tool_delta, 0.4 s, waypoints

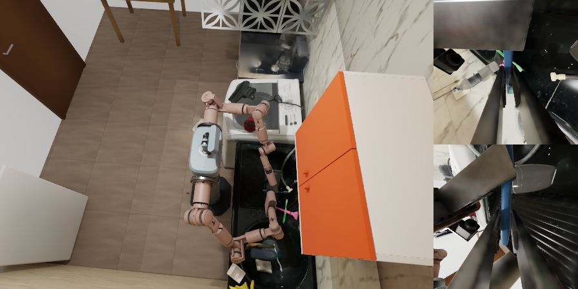R 372 1710 371, 8 61 79, -6 80 -60, 13. L 429 1705 370, 38 61 -70, 6 73 68, 8. Camera 1826, 0 92 39, 100 0 0

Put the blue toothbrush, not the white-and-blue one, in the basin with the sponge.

R500500500500499499487 L500500500500500500526
